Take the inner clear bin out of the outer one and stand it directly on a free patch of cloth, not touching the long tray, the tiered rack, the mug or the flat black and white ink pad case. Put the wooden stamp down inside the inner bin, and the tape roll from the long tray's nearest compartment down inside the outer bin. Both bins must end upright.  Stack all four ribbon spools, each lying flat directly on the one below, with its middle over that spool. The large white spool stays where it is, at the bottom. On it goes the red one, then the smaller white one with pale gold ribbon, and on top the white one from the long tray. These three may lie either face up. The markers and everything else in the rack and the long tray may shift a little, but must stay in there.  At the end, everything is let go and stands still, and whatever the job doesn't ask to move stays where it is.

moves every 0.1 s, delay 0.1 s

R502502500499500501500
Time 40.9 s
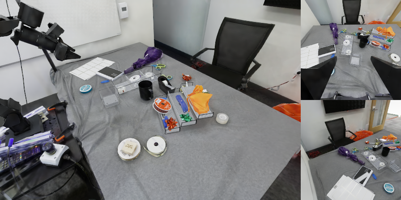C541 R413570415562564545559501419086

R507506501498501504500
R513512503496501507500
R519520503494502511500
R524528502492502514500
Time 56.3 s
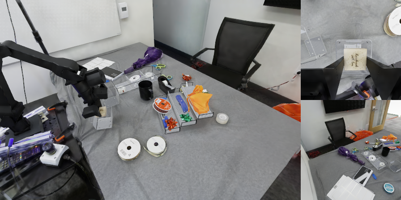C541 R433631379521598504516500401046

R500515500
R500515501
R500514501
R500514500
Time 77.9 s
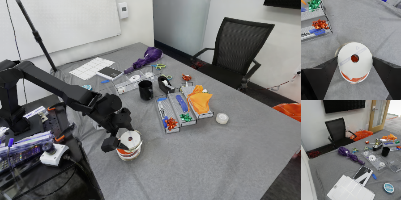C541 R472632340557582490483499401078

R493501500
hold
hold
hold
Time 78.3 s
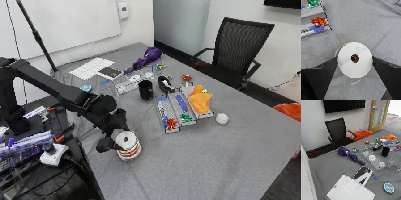C541 R470632340556582490483499401078

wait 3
R499504500
R499509500500500499490
R499511499
R500511500
R500509500
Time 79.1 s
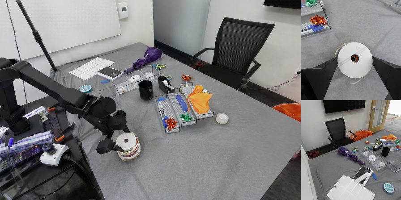C541 R470635339557581489483499402078

R500507500
R499504500500501500514
R499502501500500500509
R500501501500500500507
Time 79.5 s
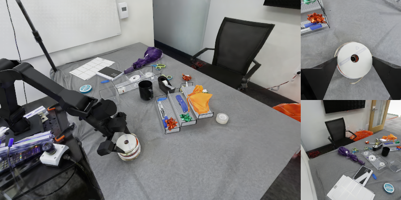C541 R470637340557581489482499402087

hold
hold
hold
R494492501
R488485502
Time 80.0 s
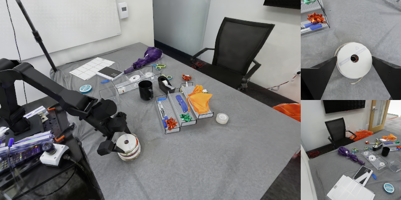C541 R469636340558581489482499402086

R488482506500500500494
R492483510500500500494
R496487511500500500487
R497491508500500500490
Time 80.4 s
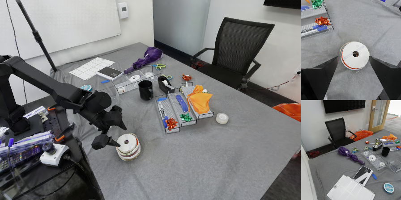C541 R466629343558581489483499402072

R498497504
R499499501500500501505
hold
hold
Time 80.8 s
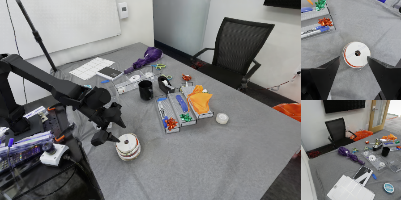C541 R466628344557581489483499402068

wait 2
R502501505500499500500
R507501521501496502500
R512502545502492504500
R515502567502488506500
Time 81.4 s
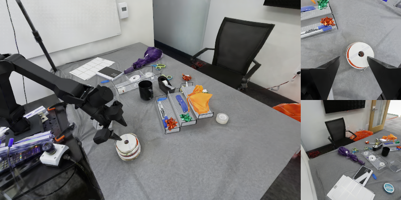C541 R468628352556583493487500401068

R513503585501485508500
R506503600501483509500
R496504610501481510500
R485504615500481510500
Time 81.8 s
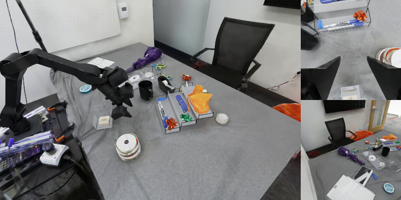C541 R471630389545589506511501401068

R472505615498480510500
R461506609497481510500
R453505598496482509500
R451505582496484508500
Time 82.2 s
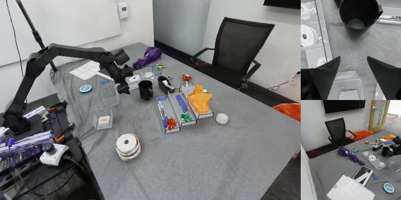C541 R457632433530595513536501407068

R454504565496487506500
R462503547497491505500
R476501527498494503500
R491500510
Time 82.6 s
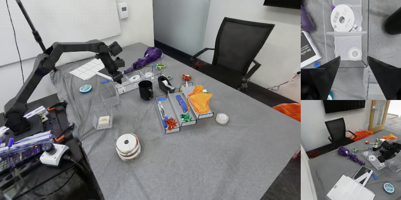C541 R441633453522597512549500413068

hold
hold
hold
hold
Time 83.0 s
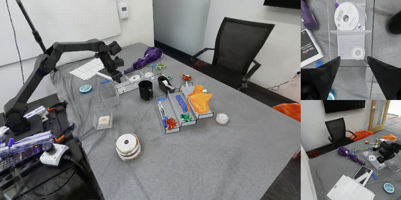C541 R442633453522597512550500413068

hold
R501506500500501499489
R502511500501501499489
R502515501501500500487
R502514502500500500492
R502514501500500500486
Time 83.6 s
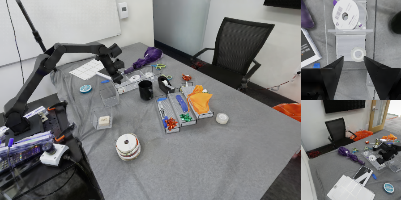C541 R442638453523597512549500413042

R501515500500500500494
R501514500500500499486
R501514501500500499495
R501513501500500500495
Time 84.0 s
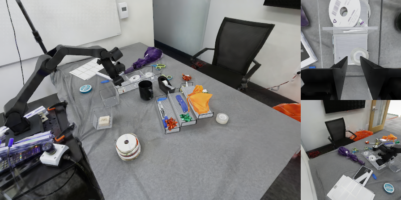C541 R443643454524596513549500413022

R501512500
R498507503
R496503507
R495500509
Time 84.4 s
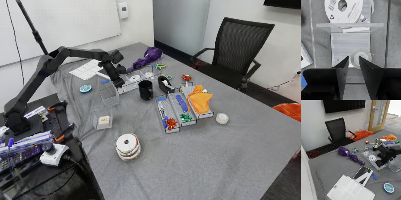C541 R442646455523596513550500413025

R495499509
R494500509
R495500509
R497496504
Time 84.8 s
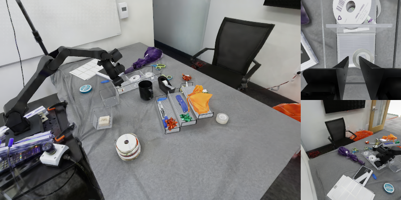C541 R441646459523596513550499413025

R499492500
R503494496500500500514
R505497494500500500514
R504500493500500500520
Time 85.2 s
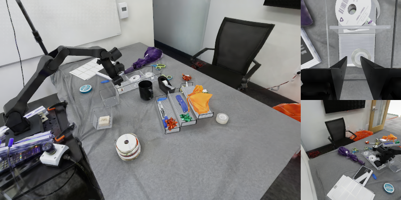C541 R441644457523596512549499413041

R504500494500500500512
R505501494500500500520
R506500494500500500511
R503504496500500501508
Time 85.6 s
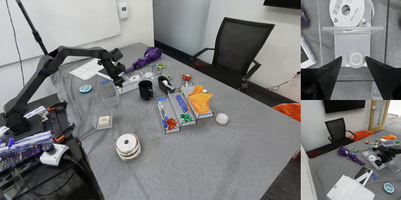C541 R443644455524596512549499413069

R501508498499500502500
R500509500
R500510500499500502500
R500505500499500502474
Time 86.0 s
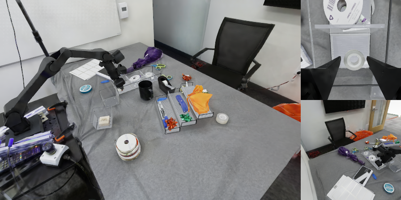C541 R444647454521597511549499413067

R499501501500500501474
R500499501500500500486
R500500500500500500492
R500500500500500500492
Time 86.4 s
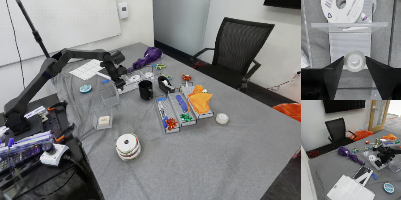C541 R444648454520597510549499413049

R499500500500500500492
R500485500501500498490
R500471499502500497490
R498456495502500497490
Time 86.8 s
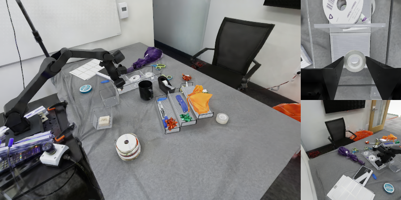C541 R444643454522597512549500413048

R496450489502500497490
R494457481
R493466475
R495483483
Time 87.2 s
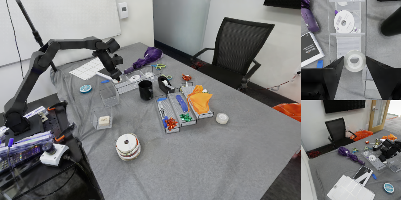C541 R442625448525596514549500413048

R498495494
hold
hold
hold
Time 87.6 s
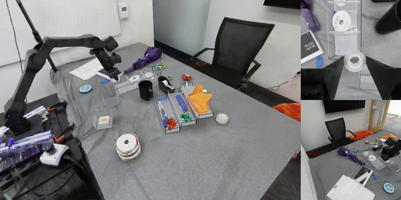C541 R441624446525596513549499413048

hold
R499501493499500501490
R496502473497502503490
R491505452495504507490
R486506441495506508490
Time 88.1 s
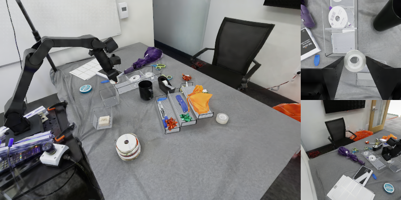C541 R440624437521597509547499412048

R482505446496505508490
R485504463497503506490
R493501485
R498500497
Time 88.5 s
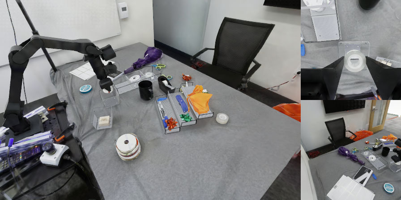C541 R434625421513599505542499409048

hold
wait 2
R500506500
R499511501
R500514500
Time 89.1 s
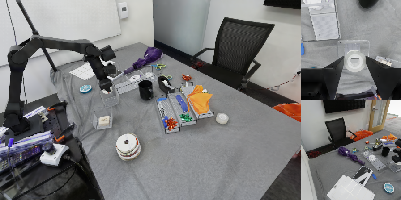C541 R434627421513599505542499409048

R500514500
R500515500
R500515500
R500514501
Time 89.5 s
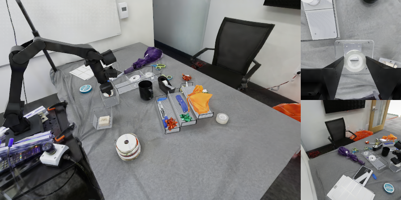C541 R434633421513599505542499409048

R500514500
R500514500
R501515500
R500514501
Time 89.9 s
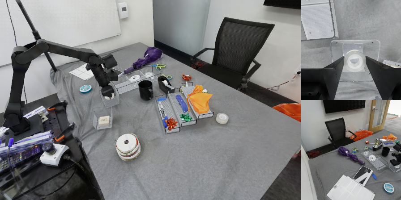C541 R434638422513599505542499409048

R500514500
R501513500
R500513500
R500511500
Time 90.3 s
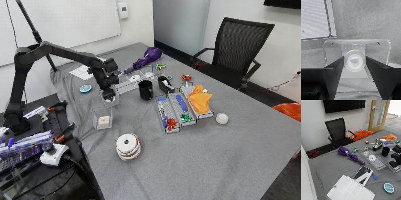C541 R434644422513599505542499409048

R500508500
R500504500500500499514
R500502499500500500511
R500501499500500500507
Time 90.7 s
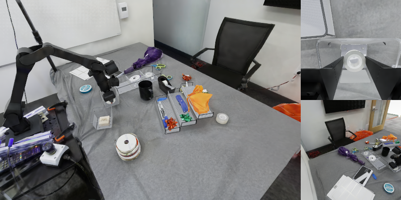C541 R434646422514599505543499410063

hold
hold
hold
hold
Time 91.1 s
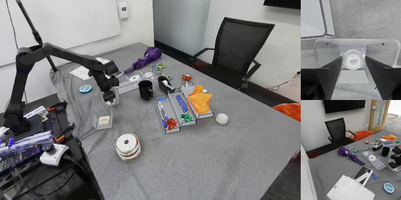C541 R434646421514599505542499409058

hold
R499488500
R498476499
R498465499
R497462499
R501470503501499498515
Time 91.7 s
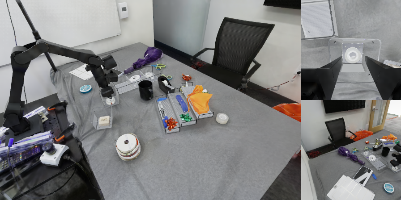C541 R433634421514599505543499410058

R504479506502499496515
R504487507502499496519
R504488508503499496511
R503493505502499497507
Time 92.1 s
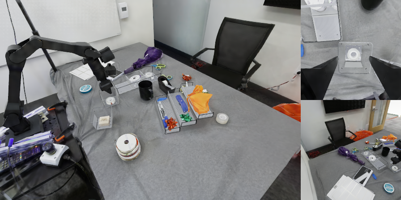C541 R435627424518598508544499410088

R502498502
hold
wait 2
R506502506500500498500
R522503524503498493500
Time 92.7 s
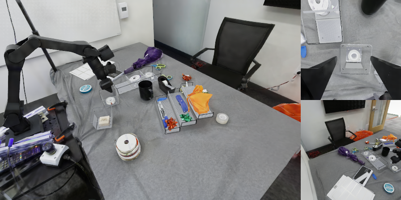C541 R436627425520597509544499410086

R540504546507496487500
R552505565510495481500
R554505575512494478500
R549505577513494478500
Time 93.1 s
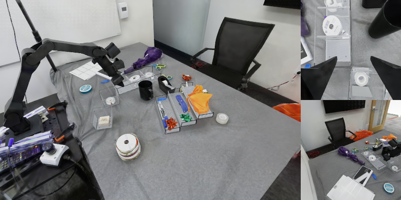C541 R454630448541588523550499413086

R539503571512495480500
R527502557510496484500
R515501535507498490500
R506500515503499496500
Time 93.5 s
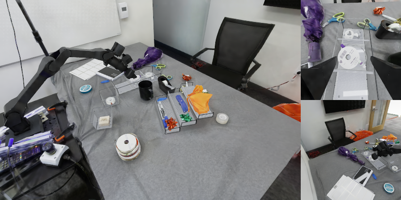C541 R466633471557573537555499417086

R502500502
hold
hold
hold
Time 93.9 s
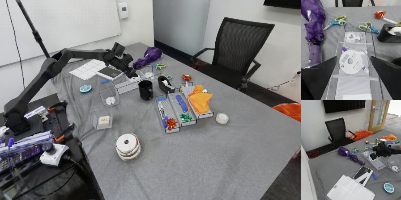C541 R467633472557573537555499417086

R502504498499502500484
R503509497498503499484
R504512495497504499480
R503513495496503499491
R503513495497503499478
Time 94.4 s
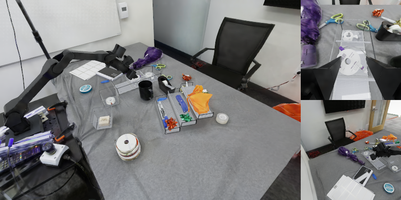C541 R468637470560573532551495414047

R503512495497503499494
R501512497498502500492
R500511499499501500507
R500507500
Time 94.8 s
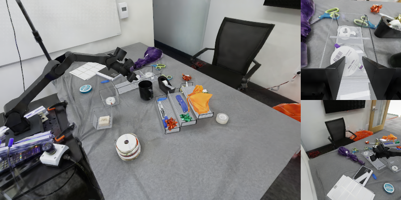C541 R469641468562574528549492413039

R500504500
R501500497
R503500494
R505499492
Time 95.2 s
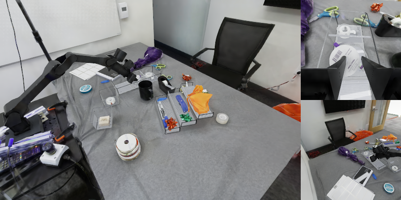C541 R470642467562574528549492413039

R505499491
R503499495
hold
R499492502501500500505
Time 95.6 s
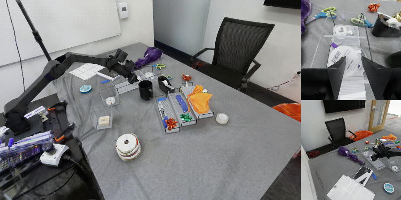C541 R471641465562574528549492413039

R498483504501499500505
R498487506502498500517
R500495506502498500515
R499502506502498500506
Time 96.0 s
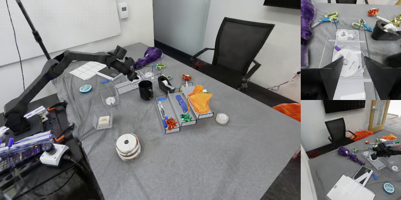C541 R471637467561573531550494414061

R499501506
R499501505502499500514
R500500505502499499514
R500502505502498500506
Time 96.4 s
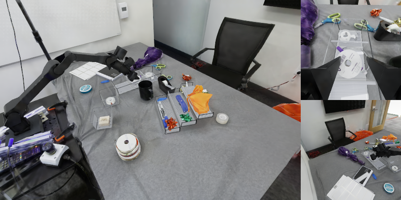C541 R470638469561572533552496415074

R499501505
R499502504501499500500
R500501504502499499515
R500501504502498499514
